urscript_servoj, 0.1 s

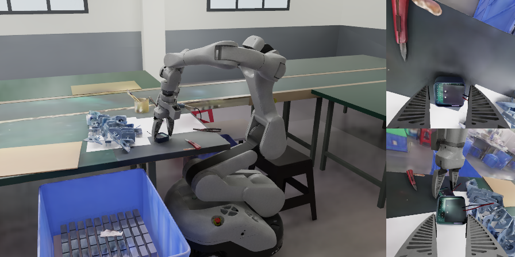R joints -147 -82 77 -134 48 -26 36, 440 -162 116, 47 61 -64, 88 -32 34, 70. L joints -41 26 112 -96 83 -62 12, 496 -7 28, 9 -24 -97, 94 35 -1, 91. Camera 921 1627 682, -32 -88 -34, -94 34 0
servoj([-2.5622, -1.4295, 1.3379, -2.3391, 0.8322, -0.4585, 0.6327]) # right
rq_move(106) # right
servoj([-0.7230, 0.4597, 1.9476, -1.6758, 1.4528, -1.0758, 0.2059]) # left
rq_move(62) # left

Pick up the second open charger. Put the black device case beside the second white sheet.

servoj([-2.5613, -1.4307, 1.3373, -2.3395, 0.8302, -0.4568, 0.6323]) # right
rq_move(139) # right
servoj([-0.7366, 0.4574, 1.9444, -1.6728, 1.4469, -1.0864, 0.2127]) # left
rq_move(59) # left
